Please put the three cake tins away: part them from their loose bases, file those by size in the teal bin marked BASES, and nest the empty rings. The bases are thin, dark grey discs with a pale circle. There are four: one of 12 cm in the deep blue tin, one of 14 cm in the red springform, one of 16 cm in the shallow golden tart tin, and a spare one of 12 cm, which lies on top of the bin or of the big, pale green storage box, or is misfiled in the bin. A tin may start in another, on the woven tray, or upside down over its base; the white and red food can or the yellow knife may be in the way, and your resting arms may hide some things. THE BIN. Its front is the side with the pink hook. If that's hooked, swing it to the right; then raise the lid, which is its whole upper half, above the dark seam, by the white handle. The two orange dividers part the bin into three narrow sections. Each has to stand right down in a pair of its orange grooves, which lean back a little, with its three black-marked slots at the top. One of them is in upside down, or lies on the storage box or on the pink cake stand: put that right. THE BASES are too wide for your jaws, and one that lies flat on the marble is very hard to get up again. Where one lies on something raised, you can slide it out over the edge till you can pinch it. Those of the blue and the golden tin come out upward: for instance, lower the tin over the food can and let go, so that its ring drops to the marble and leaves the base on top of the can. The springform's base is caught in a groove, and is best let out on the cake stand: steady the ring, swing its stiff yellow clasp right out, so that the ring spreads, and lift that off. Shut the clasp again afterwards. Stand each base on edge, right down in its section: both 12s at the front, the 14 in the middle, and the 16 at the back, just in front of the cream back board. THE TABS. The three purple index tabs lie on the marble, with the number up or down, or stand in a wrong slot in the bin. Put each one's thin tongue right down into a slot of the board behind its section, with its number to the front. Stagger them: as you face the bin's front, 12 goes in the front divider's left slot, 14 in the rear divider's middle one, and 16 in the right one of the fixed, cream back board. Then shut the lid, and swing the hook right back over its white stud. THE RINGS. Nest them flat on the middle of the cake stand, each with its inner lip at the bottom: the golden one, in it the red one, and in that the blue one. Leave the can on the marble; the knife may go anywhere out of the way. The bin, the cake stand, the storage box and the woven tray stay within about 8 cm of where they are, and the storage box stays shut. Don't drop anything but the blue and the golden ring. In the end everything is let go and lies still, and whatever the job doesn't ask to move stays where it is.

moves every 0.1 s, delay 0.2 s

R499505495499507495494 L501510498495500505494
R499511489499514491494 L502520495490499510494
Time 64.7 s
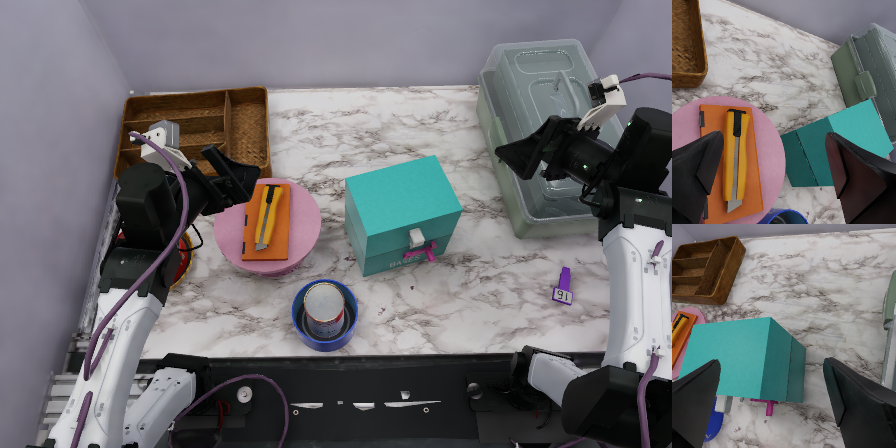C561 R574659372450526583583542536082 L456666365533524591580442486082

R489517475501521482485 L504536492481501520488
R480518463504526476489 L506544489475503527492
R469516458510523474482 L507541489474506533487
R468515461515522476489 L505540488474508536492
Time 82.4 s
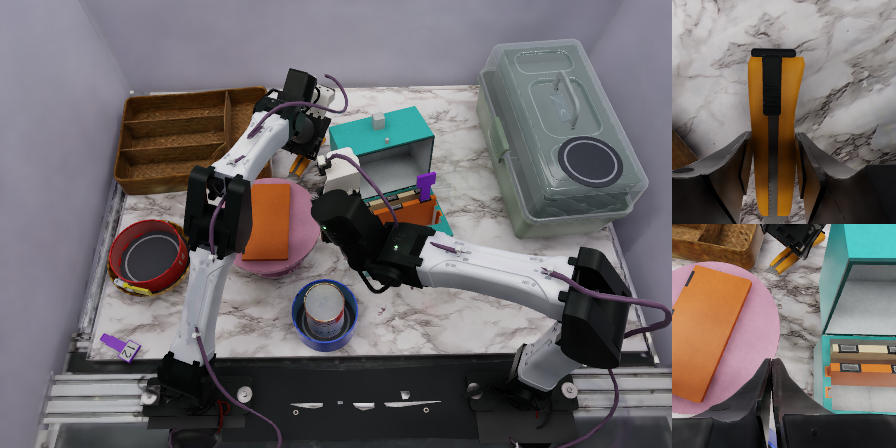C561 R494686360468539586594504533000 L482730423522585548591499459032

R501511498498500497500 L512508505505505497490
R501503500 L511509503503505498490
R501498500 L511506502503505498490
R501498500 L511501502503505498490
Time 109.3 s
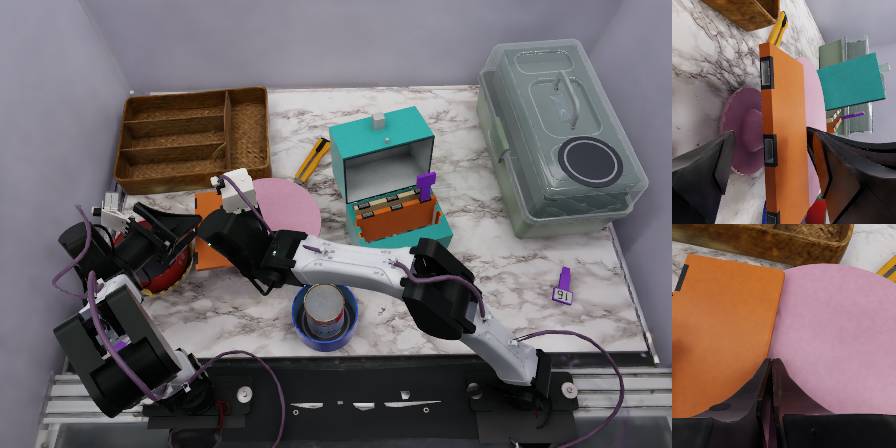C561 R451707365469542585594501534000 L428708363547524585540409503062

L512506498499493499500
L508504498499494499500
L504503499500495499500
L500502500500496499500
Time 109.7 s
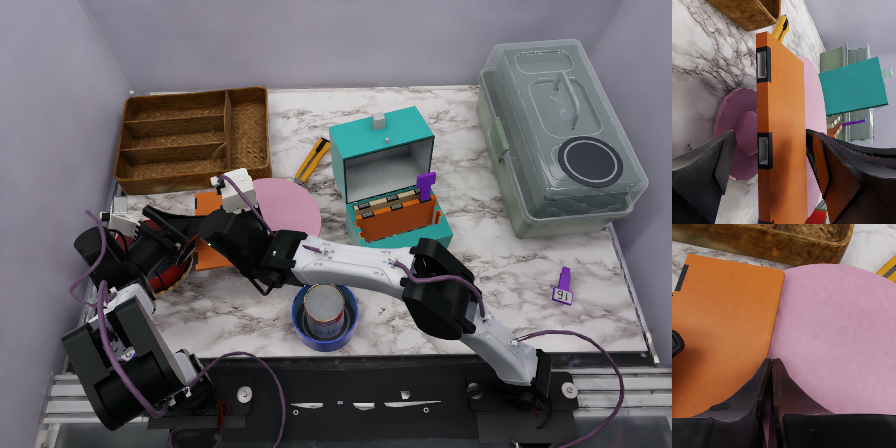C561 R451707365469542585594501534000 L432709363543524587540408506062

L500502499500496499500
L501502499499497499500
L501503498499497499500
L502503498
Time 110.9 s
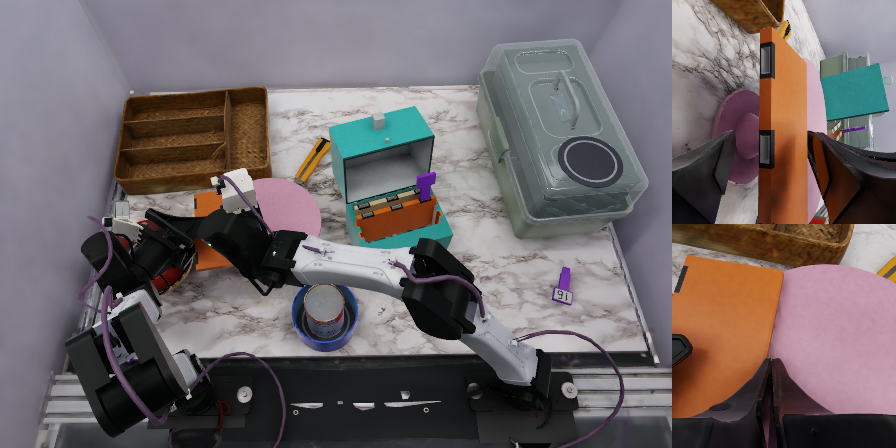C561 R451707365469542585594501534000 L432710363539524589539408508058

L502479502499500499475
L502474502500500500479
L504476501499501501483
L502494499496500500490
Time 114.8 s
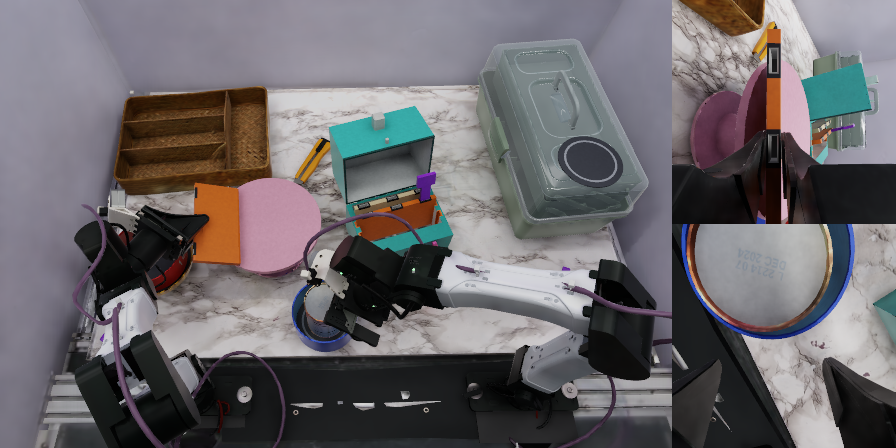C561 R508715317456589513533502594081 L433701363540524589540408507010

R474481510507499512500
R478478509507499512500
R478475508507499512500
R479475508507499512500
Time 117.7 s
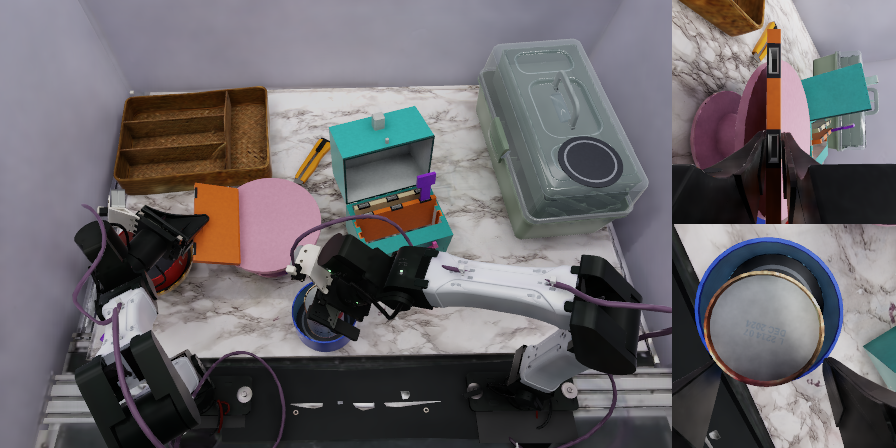C561 R498714321446582518531500595081 L433701363540524589540408507010

R481507504
R482508503
R483508503
R486506502
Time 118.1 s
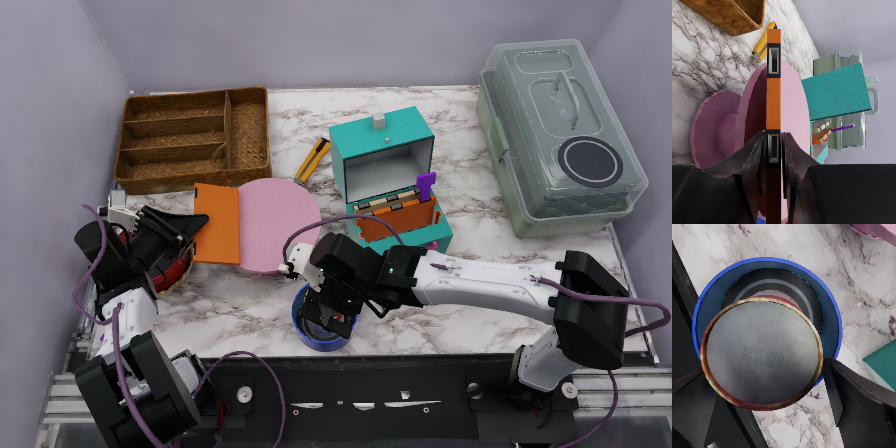C561 R494716322446582518532500595081 L433701363540524589540408507010

R489504501
R492502501
R492502501
R493502500
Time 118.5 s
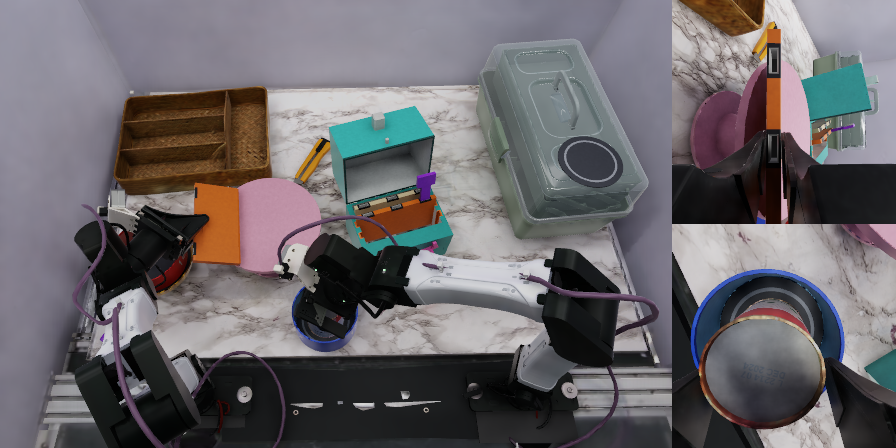C561 R492717323446582518531500595081 L433701363540524589540408507010

R496502500
R498501500
hold
hold
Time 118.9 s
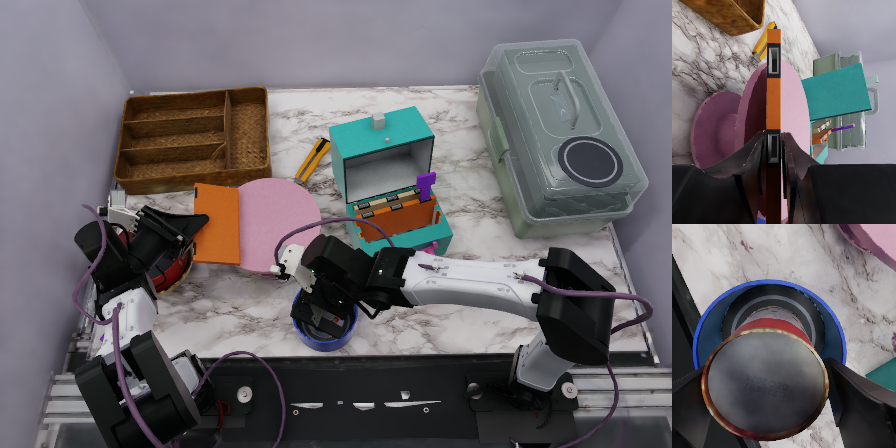C561 R491718323445581518531500595081 L433701363540524589540408507010

hold
hold
R501500500499501499460
R501500500499501499460
R501500500499501499460
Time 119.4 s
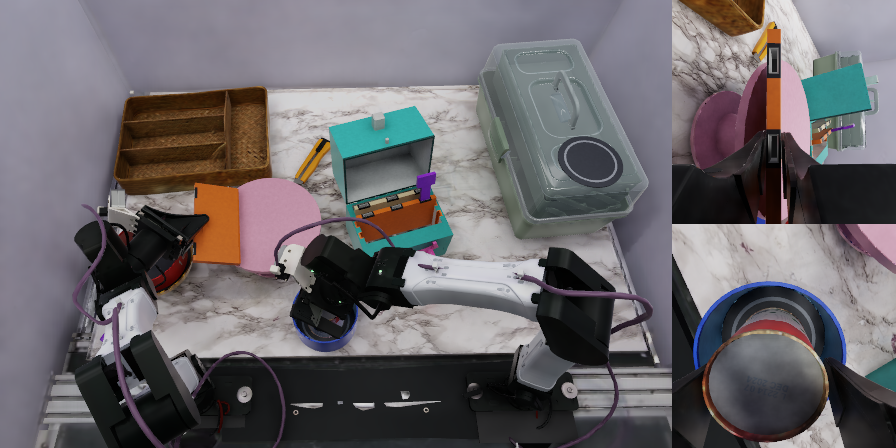C561 R490718323444581518531500595077 L433701363540524589540408507010

R502500500500501499460
R502500500500501499460
hold
hold
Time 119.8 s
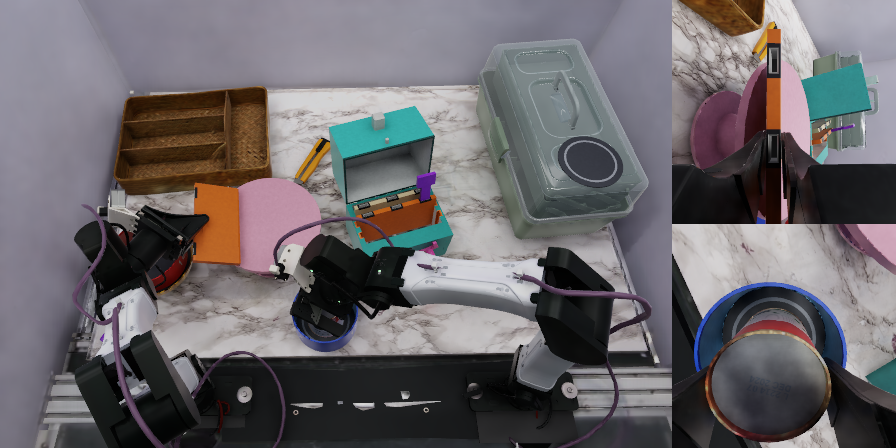C561 R490718323445581518531500595074 L433701363540524589540408507010

hold
hold
R502487500 L500489501499500499490
R503475499499500498490 L500478501
R503463499 L503471501498502501490
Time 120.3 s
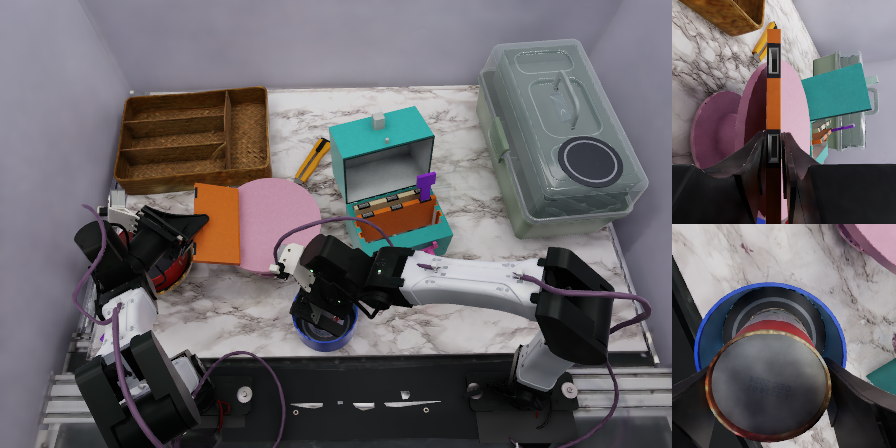C561 R490717323445582518532500595074 L433701363540524589540408507010

R499454499 L508470500498503502490
R495449500501499504490 L522468501497509505490
R496447499501499505490 L534468503496515507490
R497447499501499505490 L545462507497520511490
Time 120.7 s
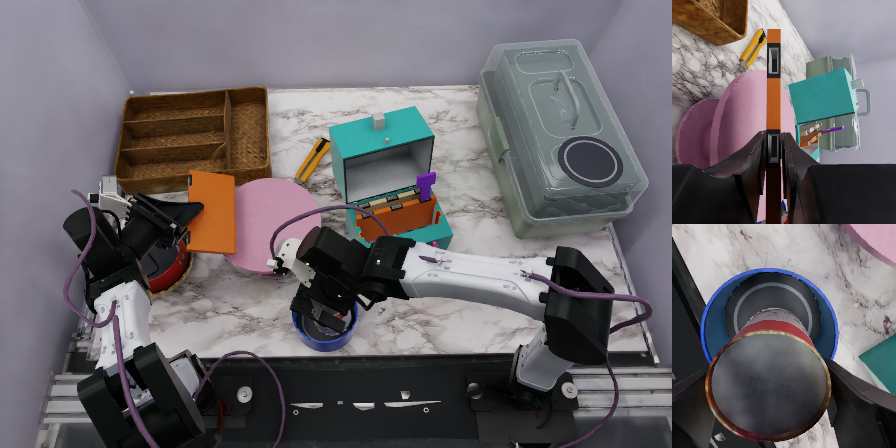C561 R492711323450585517532500595074 L433691365541523588541409505010

R497447499501499506490 L550458510499523514490
R502457496501499506490 L553462511499524517490
R508465493501499506490 L554466510500525518490
R514473489501498506490 L555471505502524519490
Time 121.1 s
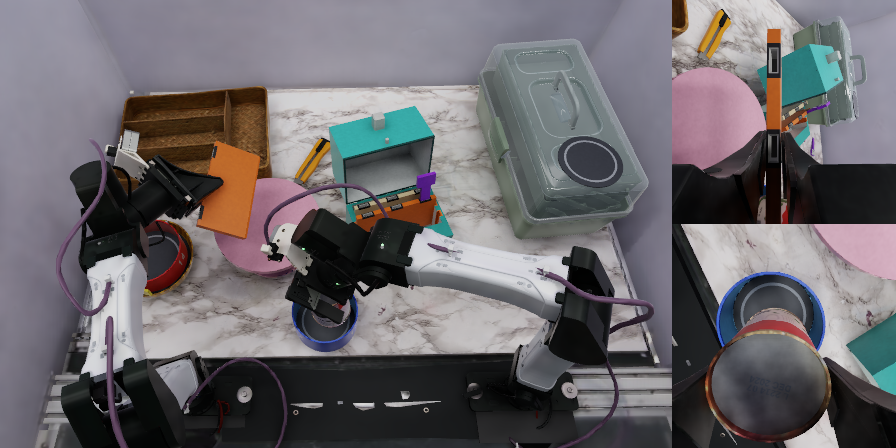C561 R492699323450585517533500595074 L447675369556525579550414491010

R519473486502498506490 L556475501503525520490
R529473480502498508490 L559482493505526520490
R540477474502497507490 L561487489507527521490
R555484467501497506490 L563496480509528520490
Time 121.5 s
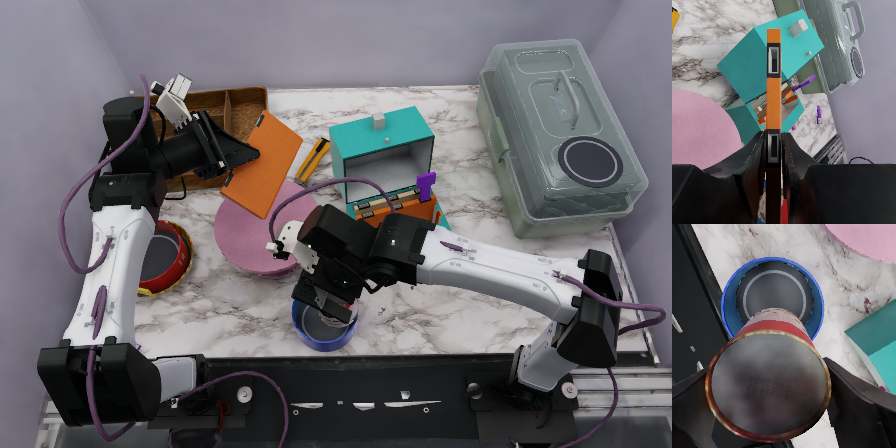C561 R496695321451586517532500595074 L466660373571531563559425471010

R565488463501496505490 L564502475511528520490
R566494468501499505490 L564506471512529519490
R565498475500501505490 L563508471514529519490
R558504490500506504490 L563510475515528517490
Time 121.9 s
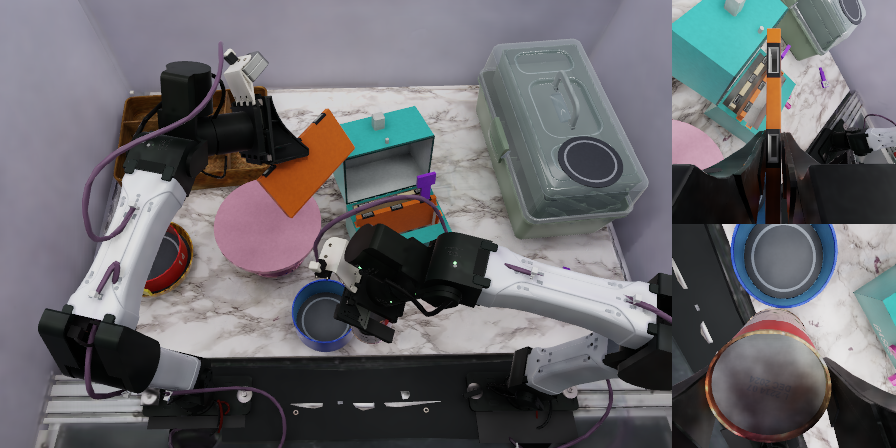C561 R513692311450585516530499595074 L488655368582538543557439445010

R553509501501511504490 L561513479516527515490
R549514517501519504490 L555518488515523513490
R547517529501526504490 L549521496514519511490
R546518539502533504490 L540527508514514509490
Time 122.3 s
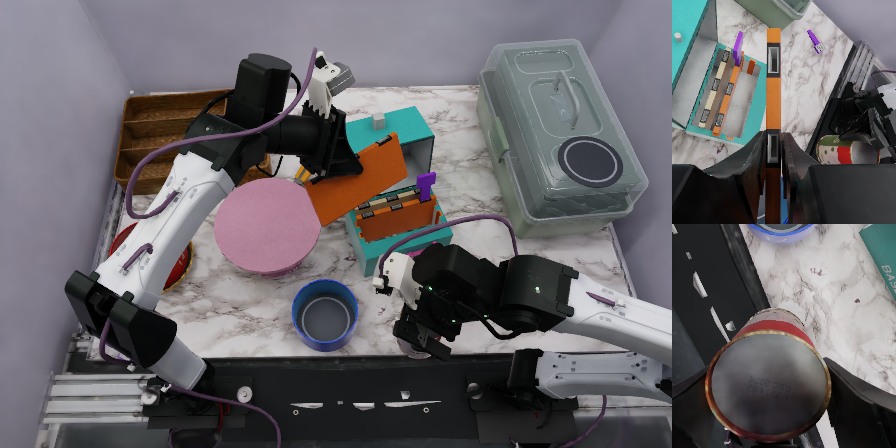C561 R533693307449584520535500594074 L510656361587544523544456422010

R543519543502536504490 L534530516514511508490
R544517543503538504490 L531539527514509508490
R544515542503538504490 L532544537516507506490
R546508540505539504490 L528543534515506505490
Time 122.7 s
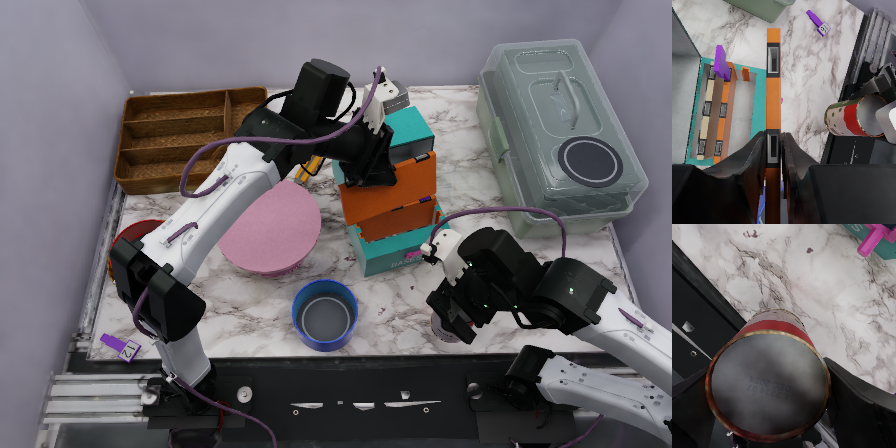C561 R550699317460584536567499575074 L524666362585551514535467412010

R547504539506539504490 L523540527513505503490
R547500536507537504490 L516531514510505501490
R547498534508535504490 L511526505508504500490
R539502530509528503490 L506528497505503501490
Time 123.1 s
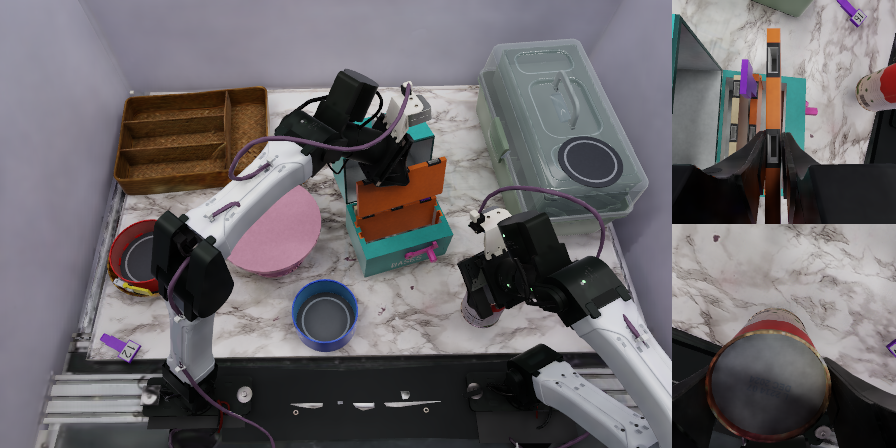C561 R568703326481585548592499538074 L531680372582555515532476408010

R530507527508521502490 L503530493502503502490
R515514522508511502490 L502520493502502501490
R506516519507506502490 L502508495503502500490
R501516517508502502490 L502500497504502499490
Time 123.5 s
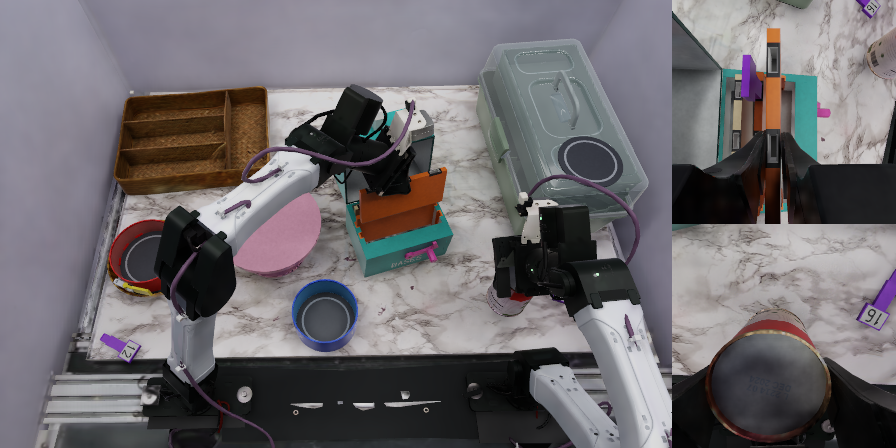C561 R581705331498585553600499507074 L532689372582556514531478408010

R500513516509501502490 L502497497504502499490
R500512517510501502490 L501499496503502500490
R499512517510500502490 L500499495502502500490
R499512515509500502490 L500499495
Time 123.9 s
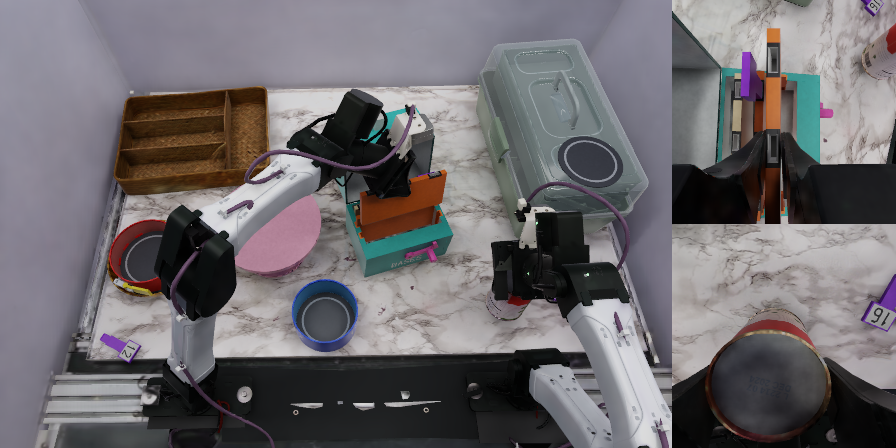C561 R582712331499586552600499504074 L533690372582555515531479407010

R499513513508500502490 L499498496
R499507513508500502490 L499495498
R498501514508500502490 L499493499
R498497515509499502490 L499492500
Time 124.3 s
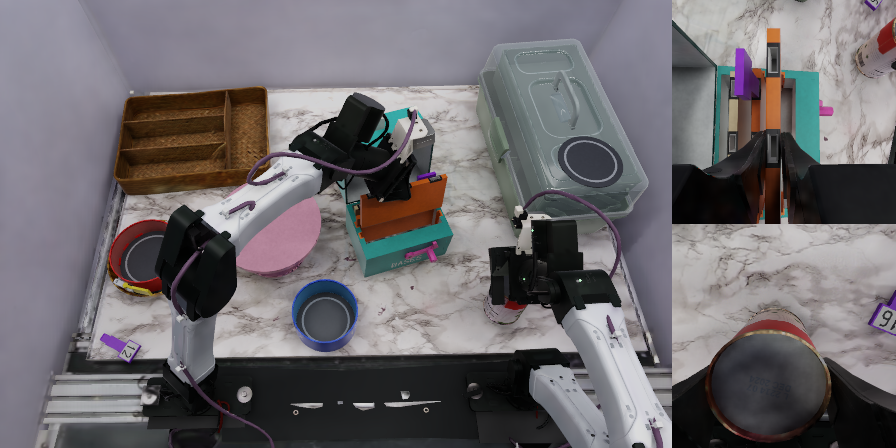C561 R582718331499586551600499503074 L533692371582556514530479407010

R498496515509499502490 L499493500
R498496514508499502490 L500496500
R498497513508499502490
R498497512507499501490
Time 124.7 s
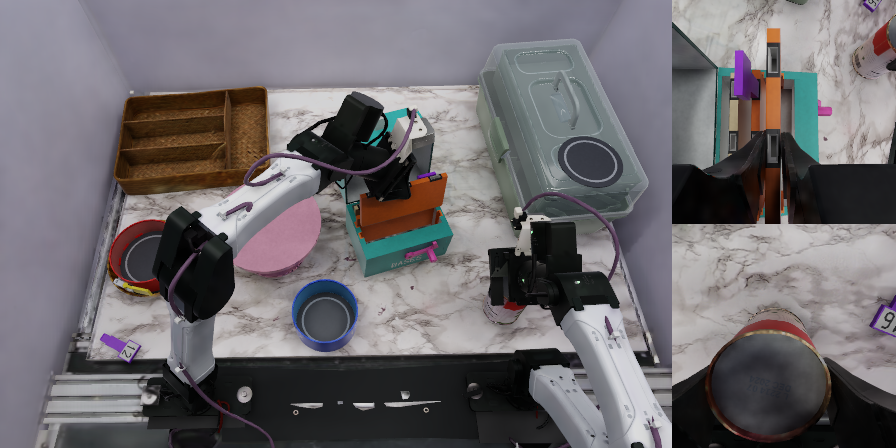C561 R582718332499585552600499503074 L533690371582555514529480406010

R498496510506499501490
R498496508504499501490
R498497506503499501490
R499498503
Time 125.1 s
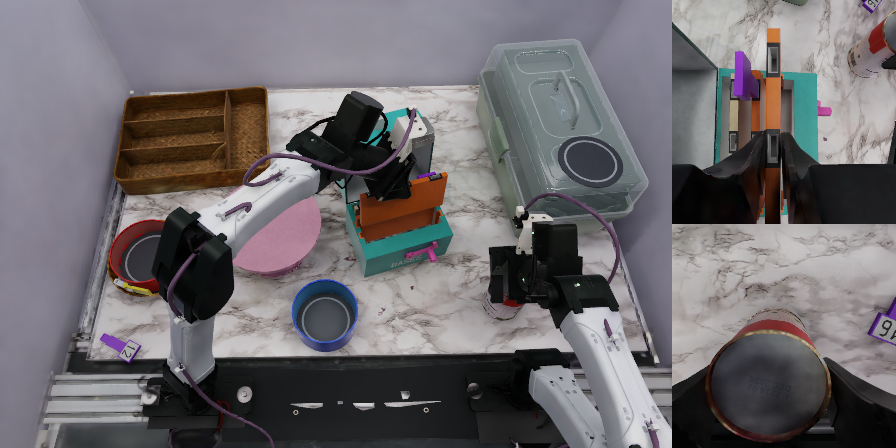C561 R583718334499583556600499502074 L533690371582555514529481406010

hold
hold
hold
hold
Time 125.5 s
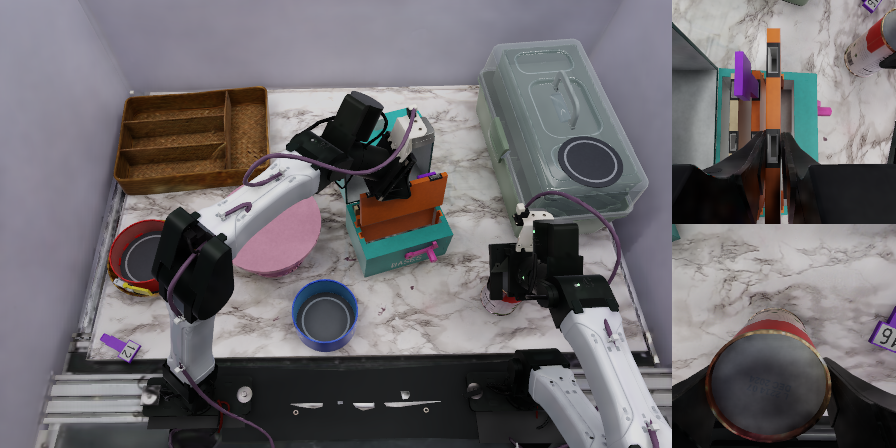C561 R582717335498581558600500503074 L533690371582555514529481406010

R500500499499500499514
R500500499499500499508
R500500499499500499508
R501502497
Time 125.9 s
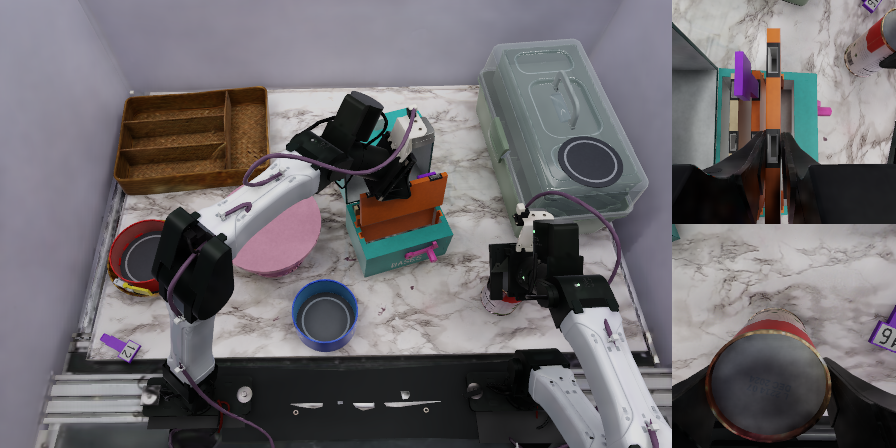C561 R582717335498581559600500503077 L533690371582555514529481406010

R501504494496500500500
R500504494496500500500
R500504494496500500500
R500503494497500500500
R500502495
R500501496
